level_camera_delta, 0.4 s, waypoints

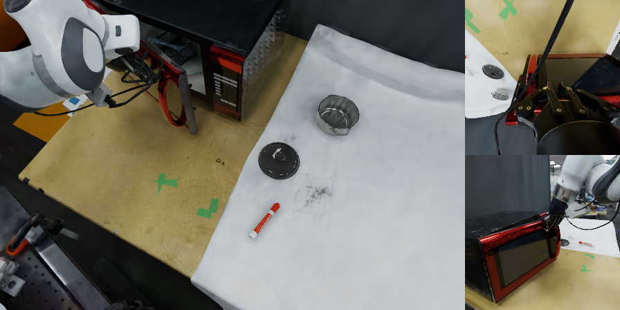R -206 600 527, 29 89 34, -71 -3 70, 26. Camera 830, 0 89 45, 100 0 0

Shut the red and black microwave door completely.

R547509552503470493499
